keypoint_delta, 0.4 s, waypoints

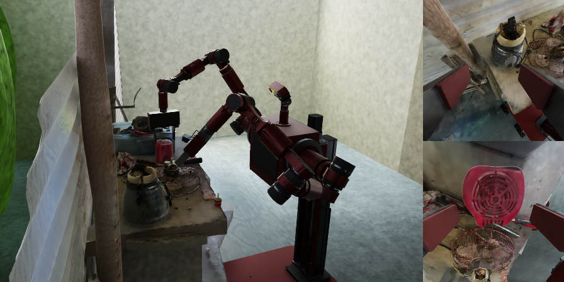R -247 717 2007, 0 100 0, 92 0 38, 92. L -103 556 1338, -62 76 16, 25 0 97, 65. Base. Head -12 35. Camera 848, 0 34 94, 100 0 0

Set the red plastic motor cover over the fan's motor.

R503530498505501503496499500 L500500500499500495501500504 B500500500 E500500
